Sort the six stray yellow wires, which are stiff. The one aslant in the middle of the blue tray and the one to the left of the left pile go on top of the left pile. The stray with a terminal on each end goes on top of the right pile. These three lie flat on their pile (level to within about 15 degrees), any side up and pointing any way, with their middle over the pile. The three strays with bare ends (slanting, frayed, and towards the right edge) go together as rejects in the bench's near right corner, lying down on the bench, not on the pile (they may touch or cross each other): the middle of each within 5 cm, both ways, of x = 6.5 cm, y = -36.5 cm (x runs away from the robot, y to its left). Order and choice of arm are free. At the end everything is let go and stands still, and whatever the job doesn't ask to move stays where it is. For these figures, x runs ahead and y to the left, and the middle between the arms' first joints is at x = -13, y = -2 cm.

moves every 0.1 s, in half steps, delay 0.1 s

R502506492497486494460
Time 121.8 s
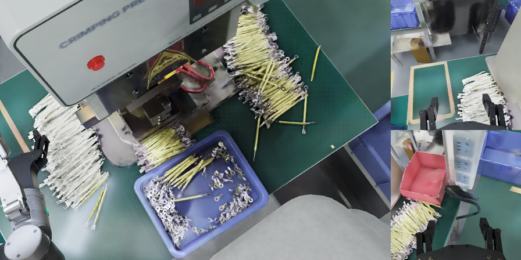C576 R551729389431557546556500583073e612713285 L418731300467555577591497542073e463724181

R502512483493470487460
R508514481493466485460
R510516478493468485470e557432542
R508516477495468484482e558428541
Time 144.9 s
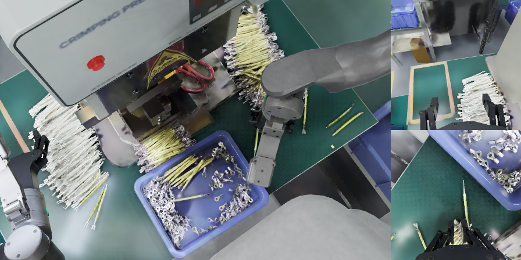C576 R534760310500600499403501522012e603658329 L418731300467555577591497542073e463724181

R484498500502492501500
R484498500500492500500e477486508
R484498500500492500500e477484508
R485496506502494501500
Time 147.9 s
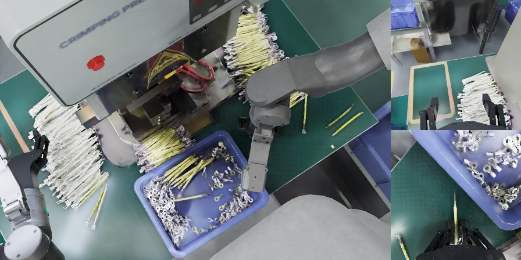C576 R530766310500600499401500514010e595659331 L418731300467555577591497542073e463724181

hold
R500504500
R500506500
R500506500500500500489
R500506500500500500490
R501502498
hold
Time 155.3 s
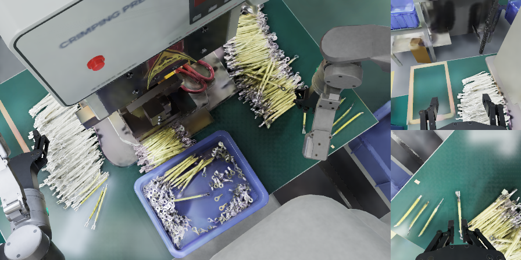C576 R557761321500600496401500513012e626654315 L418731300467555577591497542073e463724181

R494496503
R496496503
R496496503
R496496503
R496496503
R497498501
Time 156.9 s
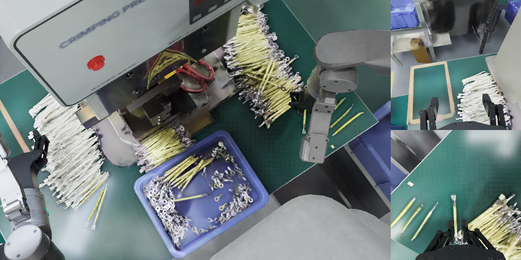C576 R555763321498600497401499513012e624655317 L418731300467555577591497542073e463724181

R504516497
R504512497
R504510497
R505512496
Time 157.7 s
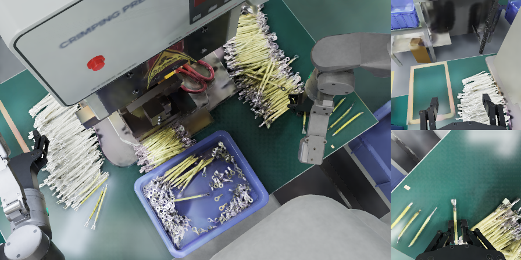C576 R555766321499600497401499513011e622655318 L418731300467555577591497542073e463724181

hold
hold
hold
R501504498
R501506498
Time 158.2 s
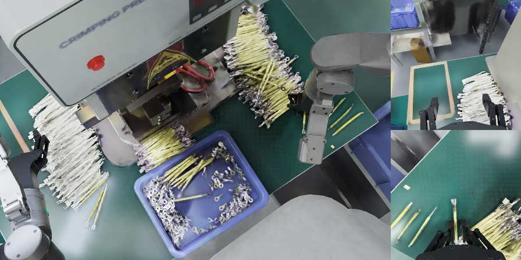C576 R555766321499600497401499513011e622655318 L418731300467555577591497542073e463724181

R501504498500500500489
R503504499500500500489
R503504499
hold
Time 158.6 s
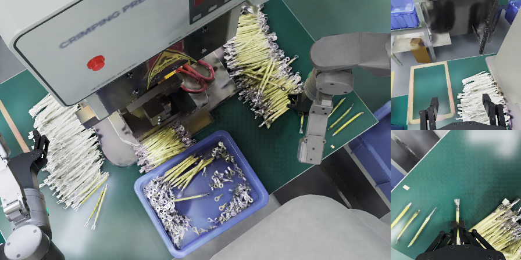C576 R555766321499600497401499512004e622655318 L418731300467555577591497542073e463724181

R503492499
R503482499
R500464500
R497450501
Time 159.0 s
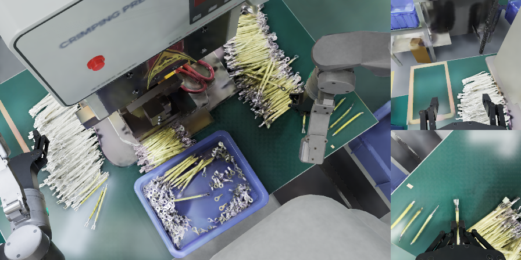C576 R556763321500600497401500512004e623655317 L418731300467555577591497542073e463724181

R495466502
R495488502
hold
hold
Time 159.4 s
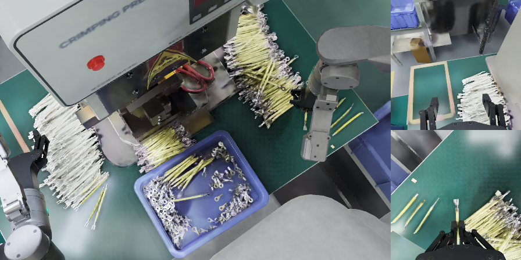C576 R555759321499600497401499512004e625654316 L418731300467555577591497542073e463724181

hold
R493496505500514500497
R485492510500530500497
R476494519502532501497
R472498521502532501497
R471502520500532500497
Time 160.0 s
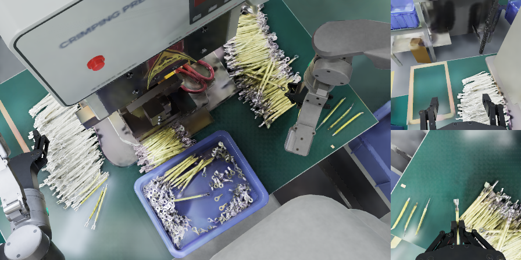C576 R552758323498600497405499532004e623654317 L418731300467555577591497542073e463724181

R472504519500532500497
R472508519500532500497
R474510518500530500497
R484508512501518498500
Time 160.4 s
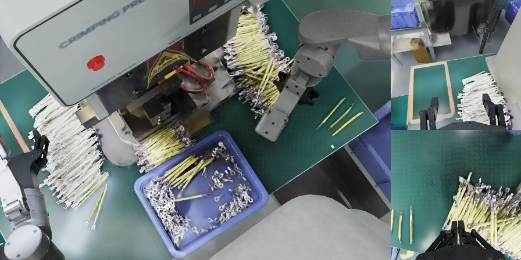C576 R545758327497600498418499557000e618654321 L418731300467555577591497542073e463724181

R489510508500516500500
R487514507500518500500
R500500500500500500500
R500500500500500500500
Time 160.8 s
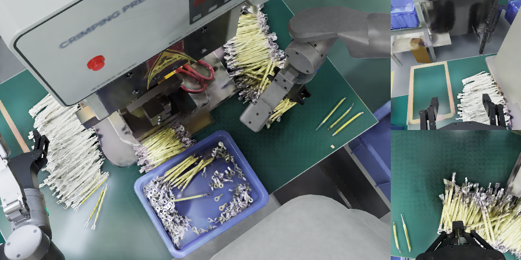C576 R543759328497600498422499562000e616655323 L418731300467555577591497542073e463724181

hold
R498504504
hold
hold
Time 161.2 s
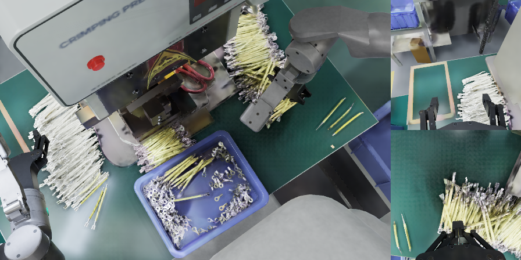C576 R543759328497600498423499564000e616655323 L418731300467555577591497542073e463724181

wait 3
R505502498500490500514
R509504496500482500511
R512504495499486497508
R510502494499484497500
R513504493498478499500
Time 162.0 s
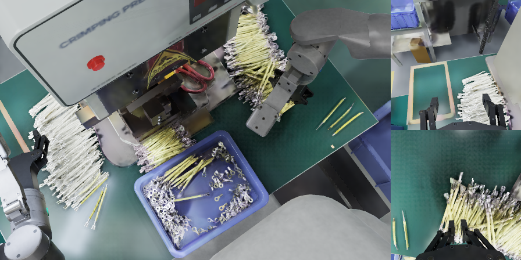C576 R545760328498600498416500554010e616655323 L418731300467555577591497542073e463724181

R510502494498484499500
R506504497
R503506499
R502508501
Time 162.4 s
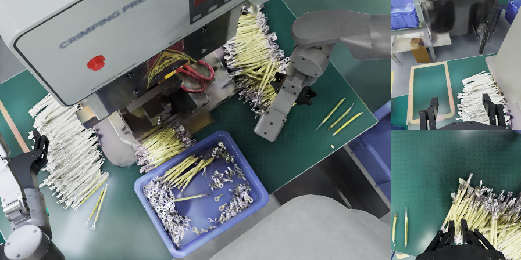C576 R546761327498600497413500549010e616655323 L418731300467555577591497542073e463724181

R503508499
R503508499
R503510499
R503510499
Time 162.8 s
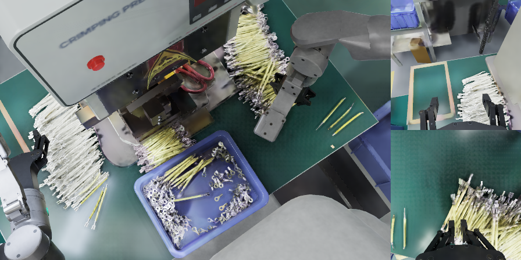C576 R546762327498600497413500549010e616655323 L418731300467555577591497542073e463724181

R502508496
R501508498
R503510499
R504510500
